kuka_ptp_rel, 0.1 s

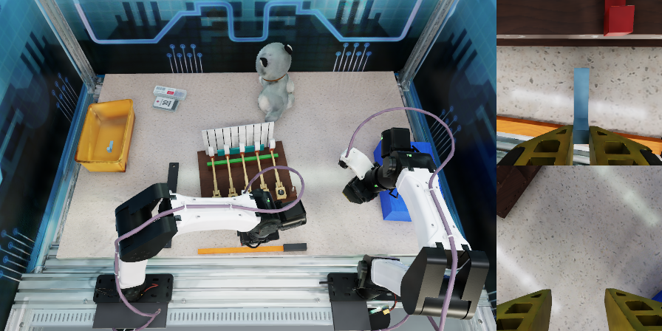R joints -6 68 51 -58 -17 -48, 234 -278 130, 27 27 -92, 71 -71 0, 35. L joints -73 109 76 -57 -12 -82, 132 -11 53, 19 8 -98, 15 -99 -5, 9. Camera -173 7 956, 50 0 -87, -1 -100 0

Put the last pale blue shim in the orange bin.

R: PTP_REL {A1 1.19, A2 -0.84, A3 -0.85, A4 0.08, A5 -0.08, A6 -0.44}
R: GRIP(33.4)
L: PTP_REL {A1 0.77, A2 -1.98, A3 -1.60, A4 -0.09, A5 0.06, A6 1.14}
L: GRIP(0.0)
